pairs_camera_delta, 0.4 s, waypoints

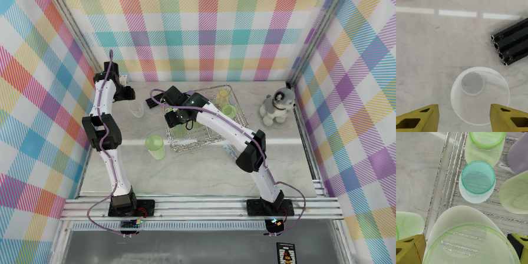R -86 -61 893, -26 7 96, 88 -40 26, 64. L -366 -178 1052, 2 13 99, 100 -9 -1, 39. Camera 960, -1 -50 -86

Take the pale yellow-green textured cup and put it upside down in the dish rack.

R: position x=+1 y=-1 z=-2 rotation rx=+1.5 ry=+1.1 rz=-2.3 grip=-40 | L: position x=-3 y=+16 z=+17 rotation rx=-3.4 ry=+0.5 rz=-0.7 grip=+1
